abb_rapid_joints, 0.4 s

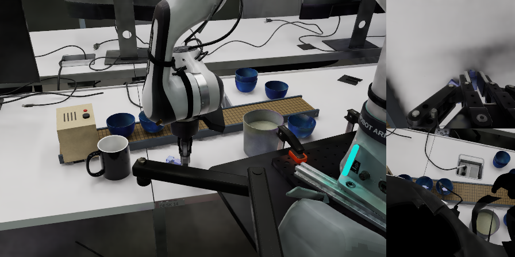R joints 41 52 -1 -126 37 178 -66, 389 252 20, -1 0 -100, -94 34 1, 16. Camera -384 528 667, 79 -30 -54, -36 -93 0
MoveAbsJ [40.8,52.4,-1.2,-126.1,37.2,177.8,-66.4], vmax, fine, tool0;
g_MoveTo 16.3;

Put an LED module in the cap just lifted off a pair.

MoveAbsJ [37.6,38.5,-3.3,-138.0,35.1,176.0,-71.5], vmax, fine, tool0;
g_MoveTo 0.1;
